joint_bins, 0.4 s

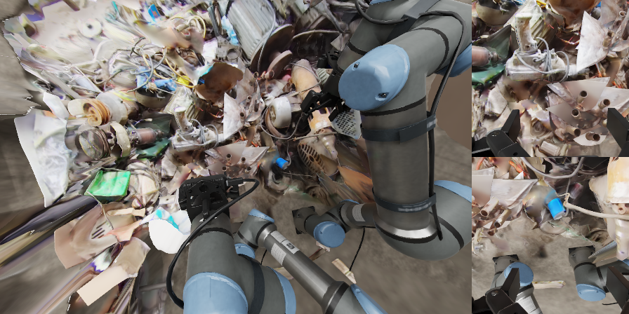R joints -70 -110 -49 -136 102 24, 490 -116 437, -45 6 -89, -14 -99 0, 88. L joints -45 -53 -107 -87 70 41, 372 264 455, 51 1 -86, -2 -100 -3, 88. Camera 385 222 913, 7 -10 -99, -18 -98 9

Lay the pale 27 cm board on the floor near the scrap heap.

128 128 128 128 128 128 255 91 132 124 117 137 133 255
